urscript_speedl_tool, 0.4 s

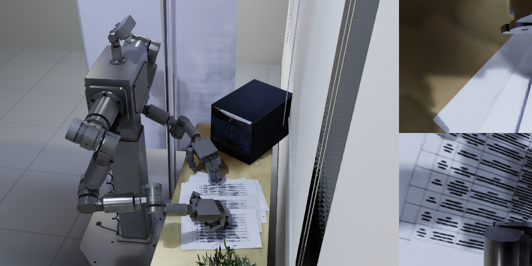R 30 1334 1289, -16 96 21, -96 -20 21, 96, tips -60 -42 149, -89 -149 147, -69 -175 144, -6 -90 64. L 23 1345 1628, -15 99 3, 81 14 -56, 95, tips -60 63 141, -80 166 130, -60 197 128, -11 105 32. Camera 1374, 0 56 83, 100 0 0

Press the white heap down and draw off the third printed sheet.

speedl(in_tool([0.059, -0.005, -0.009, -0.01, -0.02, 0.04]), a=5) # right
rq_move(57) # right
set_thumb([0.000, 0.000, 0.000]) # right
set_index([0.000, 0.000, 0.000]) # right
set_middle([0.000, 0.000, 0.000]) # right
set_ring([0.000, 0.000, 0.000]) # right
speedl(in_tool([0.000, 0.000, 0.000, 0.00, 0.00, 0.00]), a=5) # left
rq_move(64) # left
set_thumb([0.000, 0.000, 0.000]) # left
set_index([0.000, 0.000, 0.000]) # left
set_middle([0.000, 0.000, 0.000]) # left
set_ring([0.000, 0.000, 0.000]) # left
